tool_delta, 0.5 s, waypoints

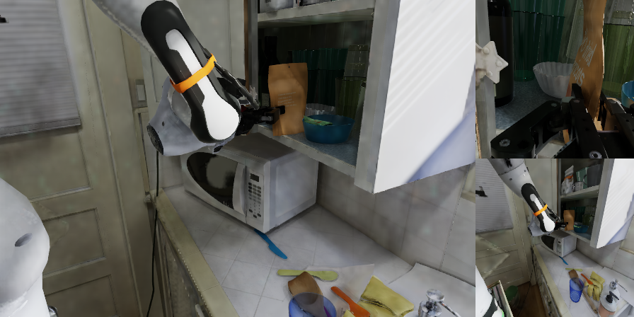R 102 177 809, 80 -4 60, 60 -5 -80, 16. Camera 605, -1 36 93, 100 2 0

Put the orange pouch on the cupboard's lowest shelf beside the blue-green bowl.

R497495498501499501484
